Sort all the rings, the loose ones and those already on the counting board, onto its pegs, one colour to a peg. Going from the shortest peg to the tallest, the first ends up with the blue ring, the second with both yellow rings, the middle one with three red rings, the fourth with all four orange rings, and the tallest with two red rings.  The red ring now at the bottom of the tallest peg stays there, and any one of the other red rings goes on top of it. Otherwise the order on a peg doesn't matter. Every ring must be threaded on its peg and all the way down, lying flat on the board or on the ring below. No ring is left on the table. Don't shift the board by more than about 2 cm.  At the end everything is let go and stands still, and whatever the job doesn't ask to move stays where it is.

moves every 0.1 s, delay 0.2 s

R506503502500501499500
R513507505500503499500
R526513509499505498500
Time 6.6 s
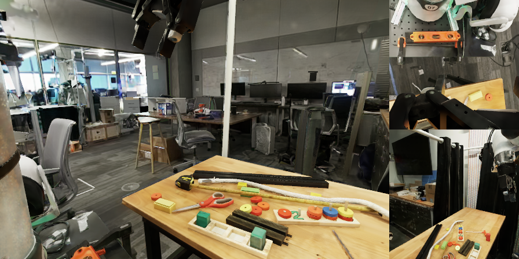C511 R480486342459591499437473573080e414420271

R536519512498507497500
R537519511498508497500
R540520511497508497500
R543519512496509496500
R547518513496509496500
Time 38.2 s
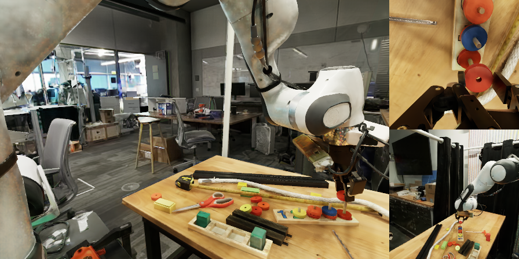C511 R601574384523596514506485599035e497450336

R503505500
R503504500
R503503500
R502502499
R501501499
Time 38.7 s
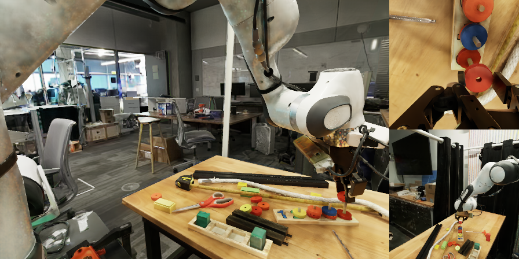C511 R602576385523596513506485599035e497451336

hold
R501501499
hold
R501502499
hold
R500502500
R500502501
hold
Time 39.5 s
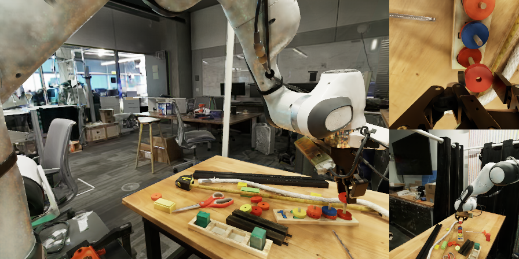C511 R602576384523596513506485599035e498452337

R500502501
R500502501
R500502501
R500502501
R500503501
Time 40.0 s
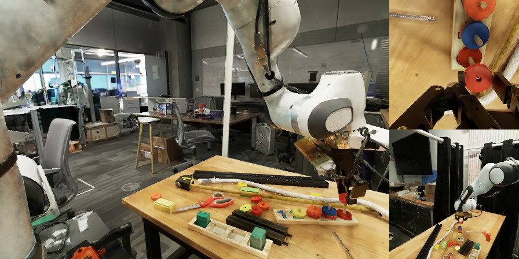C511 R603577385523596513506485599035e498453337

R500503501
R500503500
hold
hold
hold
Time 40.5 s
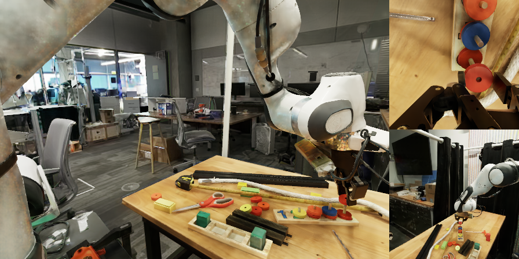C511 R603578385523596513506485599035e499453337

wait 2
R500500500500500501490
R501501500499500502490
R500503499499500503490
R500504499498500504490
R500509498497500505490
R500513498496500507490
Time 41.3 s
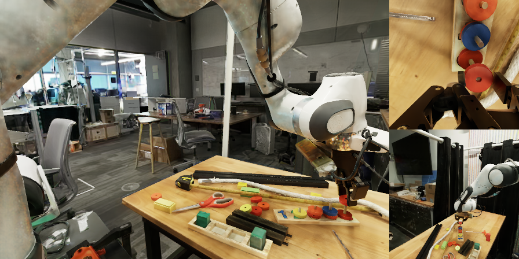C511 R603578385522597513506486599035e499454337

R500517498495500508490
R500522497494500509490
R500526497493500509490
R500530496493500509490
R500528496494500506490
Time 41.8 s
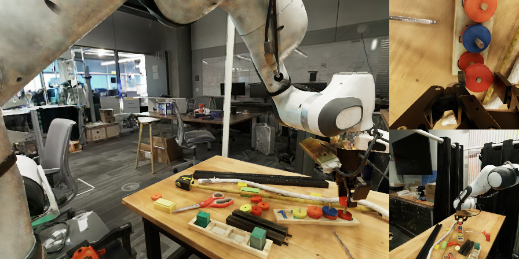C511 R603581385511599510507490599035e501458337

R502520496495500503490
R503509497496501501490
R503501497496501500490
R502500496497501500530
R501501495497501500530
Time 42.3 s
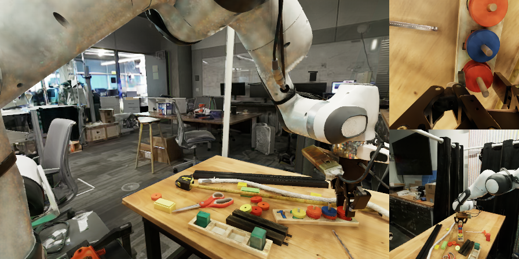C511 R603587385507599508506492599035e504464338

R501500495497501500530
R500500496497501500523
R500500498498501500515
R499500500499500500507
hold
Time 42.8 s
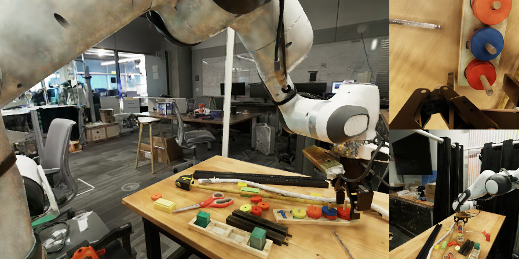C511 R603587383507600505508494600065e504464338

hold
hold
hold
hold
hold
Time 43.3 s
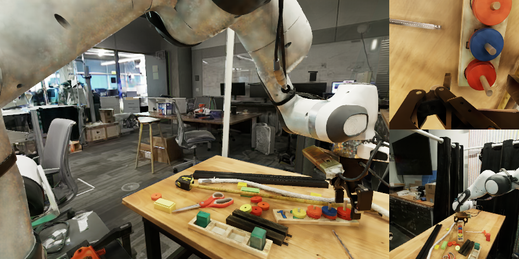C511 R603587384507600505507495600065e503464339

hold
R495499500499500501500
R489498501499501502500
R484498502498501503500
R481497503498501503500
R480497502498501503500
R481496500498501503500
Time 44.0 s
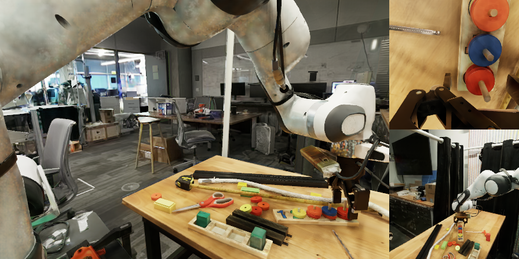C511 R600587385505600503508496600065e503464340

R483495497498500503500
R484495496
R484495496499500502500
R483495497499501502500
R482495497498501503500
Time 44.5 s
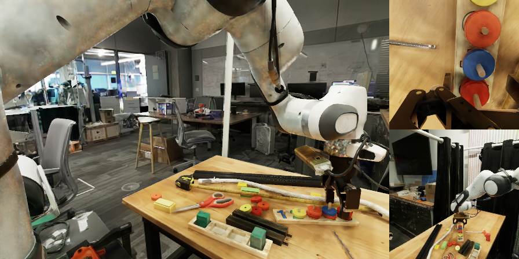C511 R597588386502600501508499600065e502464341

R484494497
R488494496
R490493496
R492493495
R492493496
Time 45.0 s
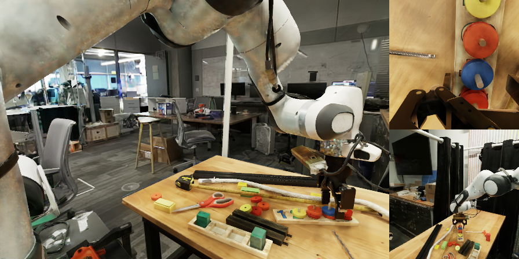C511 R594589386500600500509500600065e501463342

R492493496
R492494497
R494495498
R496497499
hold
